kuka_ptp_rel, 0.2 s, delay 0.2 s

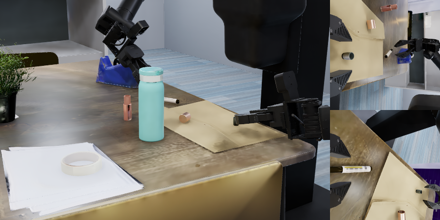R joints -43 -86 79 -111 -24 -22 63, 219 -215 47, -33 63 -70, 89 46 0, 49. L joints -21 85 -90 -98 31 -55 -27, 152 189 39, 9 -95 -31, -100 -9 0, 58. Camera 1021 1168 462, -50 -82 -30, -85 52 0

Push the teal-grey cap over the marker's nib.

R: PTP_REL {A1 0.62, A2 0.92, A3 0.49, A4 -0.02, A5 0.87, A6 0.48, A7 -1.28}
R: GRIP(38.5)
L: PTP_REL {A1 -0.12, A2 -1.21, A3 0.10, A4 -0.17, A5 -0.57, A6 0.80, A7 0.73}
L: GRIP(40.4)
